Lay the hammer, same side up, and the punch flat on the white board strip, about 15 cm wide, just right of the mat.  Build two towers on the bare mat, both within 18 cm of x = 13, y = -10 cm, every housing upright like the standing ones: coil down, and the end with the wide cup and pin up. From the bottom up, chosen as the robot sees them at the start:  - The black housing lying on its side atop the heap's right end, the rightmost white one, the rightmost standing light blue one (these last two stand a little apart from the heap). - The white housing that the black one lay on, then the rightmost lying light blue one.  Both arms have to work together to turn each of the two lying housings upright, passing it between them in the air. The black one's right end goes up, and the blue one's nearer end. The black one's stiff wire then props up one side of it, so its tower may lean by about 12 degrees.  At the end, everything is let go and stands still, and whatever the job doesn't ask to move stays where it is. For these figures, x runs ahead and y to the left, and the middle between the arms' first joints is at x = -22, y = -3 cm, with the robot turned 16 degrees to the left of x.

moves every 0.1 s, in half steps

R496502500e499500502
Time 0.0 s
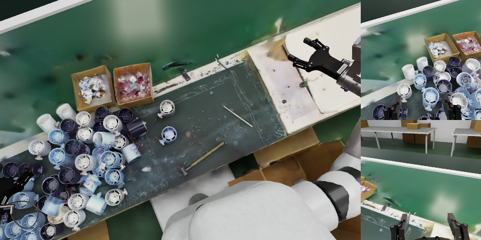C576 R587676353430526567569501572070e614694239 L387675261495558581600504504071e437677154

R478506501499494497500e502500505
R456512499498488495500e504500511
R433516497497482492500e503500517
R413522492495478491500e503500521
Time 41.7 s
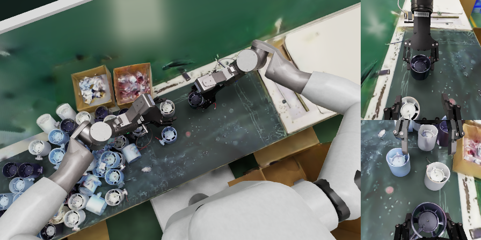C576 R512728325440575473453494588056e618659301 L490714314576548543549500413070e406650217

R512514508507500490490
R505510504504500495490
R503512504
R504512502
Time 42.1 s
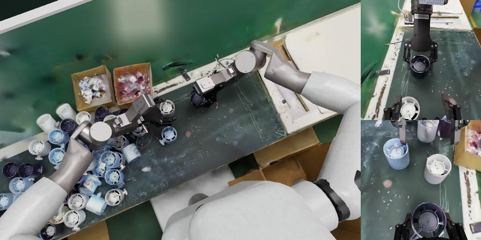C576 R513730326443578475453494588056e618659301 L490714314576548543549500413070e406650217

R504512502
R502512501
R502510501501500498490
R502510501
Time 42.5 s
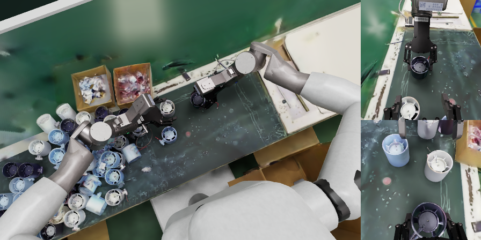C576 R514733326443578475453494588056e617660301 L490714314576548543549500413070e406650217

R501510503
R501506503
hold
hold
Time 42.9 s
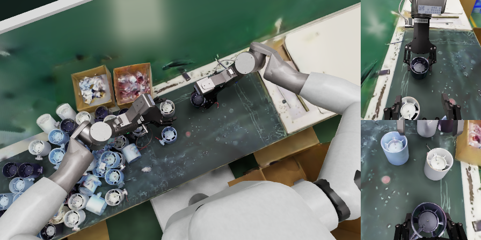C576 R514734327443579475453494588056e617660301 L490714314576548543549500413070e406650217

hold
R500504500
R501510498
R501508498501500498516
R501504498501500498516
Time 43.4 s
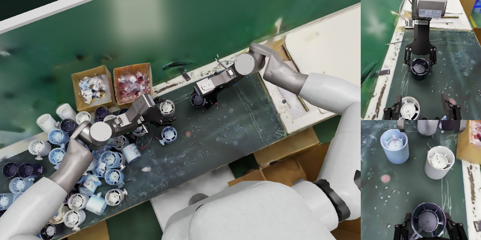C576 R514735327444579475453494588058e617660301 L490714314576548543549500413070e406650217

R498498499500500500513
hold
hold
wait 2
R507486503
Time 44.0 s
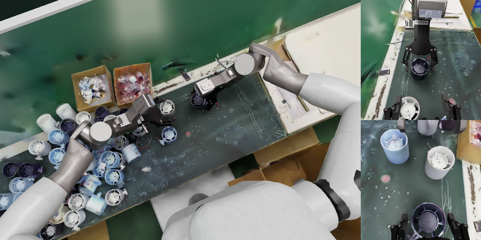C576 R514735326444579475453494588070e618660301 L490714314576548543549500413070e406650217

R516474508
R532456517
R541444521
R527452517
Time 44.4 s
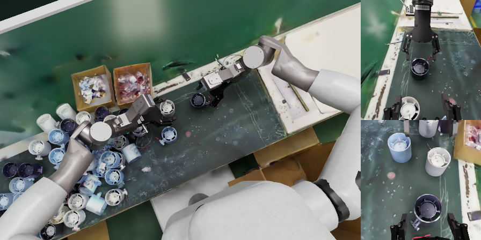C576 R519727328444579474452495588070e621656300 L490714314576548543549500413070e406650217

R509466509
R502462501
R501454503
R502468505
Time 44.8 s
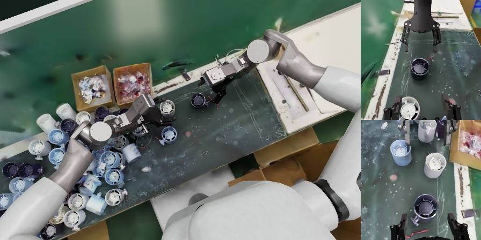C576 R520720329444579475453494588070e623654300 L490714314576548543549500413070e406650217

R501488503
hold
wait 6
L487498498e498494495
L453490491498500504500e490480480
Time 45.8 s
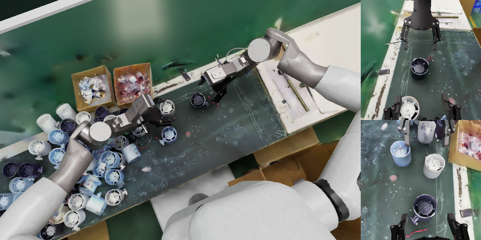C576 R520718329444579475453494588070e623653300 L489714313576549542548499412070e405649216

L407478482497500505500e482462458
L368460475499498506500e477448436
L343444463499498506500e478442419
L332430447499496506500e485444405
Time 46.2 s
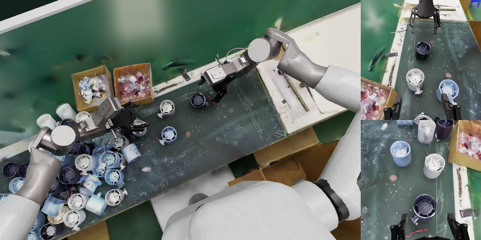C576 R520718329444579475453494588070e623653300 L464706305575553540548498412070e402640203

L336420436503494504500e494450395
L352416424504494500500e503460395
L375422419504494497500e511472401
L402430423505494498500e516484415
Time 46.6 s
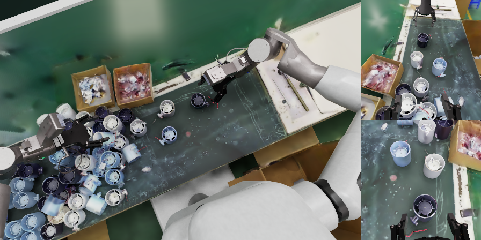C576 R520718329444579475453494588070e623653300 L437691289574552542550499414070e402633184

L430446438505496498500e516492433
L459466461e510498460
L483486485e505500485
L495496496
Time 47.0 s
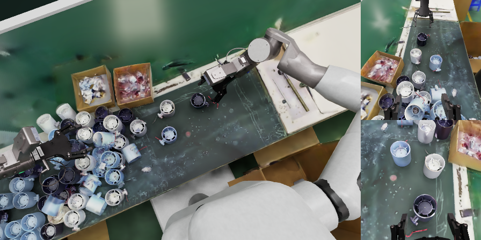C576 R520718329444579475453494588070e623653300 L430685283574551544552499414070e404632177

hold
hold
hold
R482502491501504498500
R463504480501510498500
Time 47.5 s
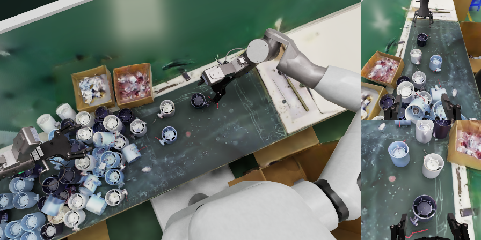C576 R519718329444580477455494589070e622654300 L430685283574550544552500414070e404632176

R442506468499512497500
R436508461497514496500
R436508461499512497500
R437510459499510497500
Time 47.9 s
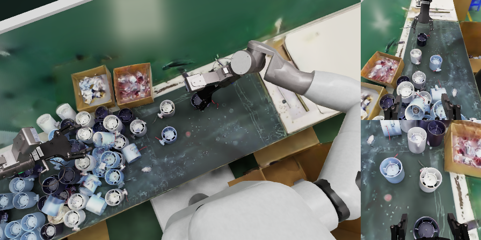C576 R507720323444581483465495594070e617657302 L430685283574550544551500414070e404632176

R433510459497512496500
R431508459497514496500
R431508459499514497500
R429506458499514497500
